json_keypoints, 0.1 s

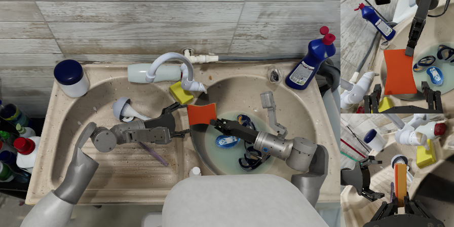R 399 -59 95, 51 82 -25, 56 -54 -62, 10. L 406 30 102, 33 -91 -24, -79 -14 -59, 72. Camera 64 81 806, 46 0 -89, -1 -100 0
{"right": {"points": [337.1, -157.3, 124.5, 390.5, -50.7, 104.0, 407.3, -66.9, 85.4]}, "left": {"points": [365.6, 139.3, 130.1, 369.1, 23.4, 74.4, 442.4, 36.2, 129.2]}}

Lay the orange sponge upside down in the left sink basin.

{"right": {"points": [337.0, -157.8, 123.7, 391.7, -52.6, 101.3, 406.1, -66.7, 85.3]}, "left": {"points": [368.7, 132.0, 129.8, 372.5, 16.6, 73.1, 445.7, 29.0, 128.1]}}
